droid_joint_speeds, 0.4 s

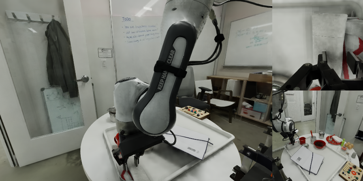R joints 26 51 9 -114 -21 162 55, 448 343 52, -1 -1 -100, 5 100 -1, 36. Camera 132 481 442, 85 -46 -25, -48 -88 -3

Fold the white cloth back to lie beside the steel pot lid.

[0.01, 0.05, -0.02, 0.03, 0.00, 0.02, 0.00, 0.56]
